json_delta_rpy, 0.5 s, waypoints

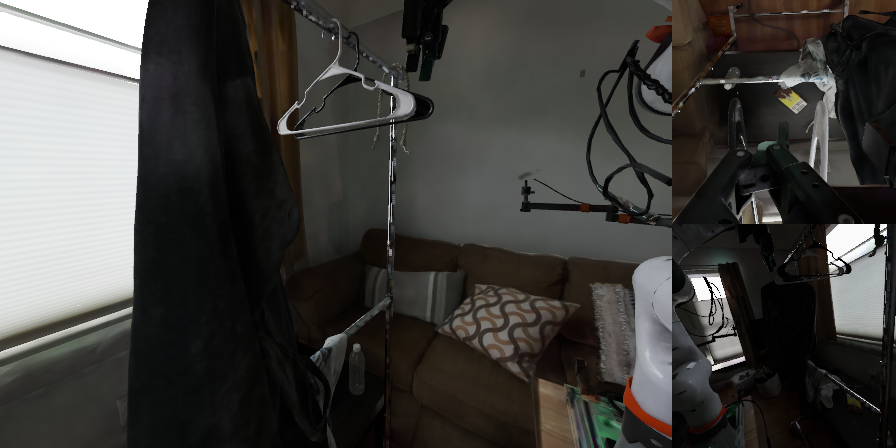R 408 75 1045, 16 -1 -99, 6 100 0, 59. Camera 216 601 854, 58 -79 -17, -81 -59 -1

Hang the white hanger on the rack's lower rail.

{"arm": {"position": {"x": 17.7, "y": 4.0, "z": -58.7}, "rotation": {"roll": -0.2, "pitch": -0.3, "yaw": -0.3}, "grip": 0.68}}
